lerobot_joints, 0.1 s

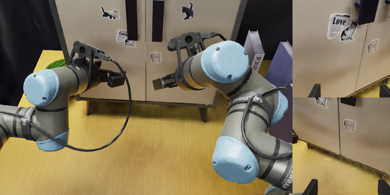R joints -23 -63 -111 -67 64 38, 387 -86 437, 60 24 -76, 37 -93 0, 87. L joints -94 -68 -129 -16 71 13, 467 101 398, 76 -40 -50, -47 -88 0, 87. Camera -198 -33 1039, 65 3 -76, 4 -100 0
{"right_j1.pos": -22.6, "right_j2.pos": -62.8, "right_j3.pos": -110.8, "right_j4.pos": -66.5, "right_j5.pos": 64.1, "right_j6.pos": 38.0, "right_grip.pos": 99, "left_j1.pos": -94.0, "left_j2.pos": -68.4, "left_j3.pos": -128.7, "left_j4.pos": -16.5, "left_j5.pos": 70.8, "left_j6.pos": 12.5, "left_grip.pos": 100}

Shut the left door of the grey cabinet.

{"done": true}
